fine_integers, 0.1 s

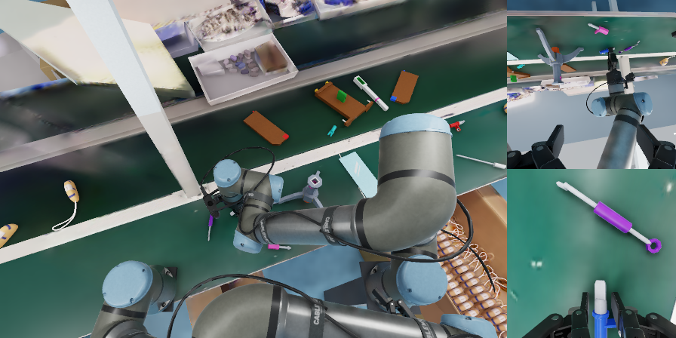R 267 118 16, -1 1 -100, 88 48 0, 31. L -50 -188 296, 82 49 -30, -48 87 11, 88. Camera -80 39 1008, 46 1 -89, -1 -100 -2
26667,11835,1612,-15962,-26950,-40,3057,-4995,-18815,29646,-3938,18572,4513,8760

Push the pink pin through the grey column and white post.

26666,11827,2793,-15962,-26950,-40,3028,-4995,-18806,29657,-3930,18560,4522,8760
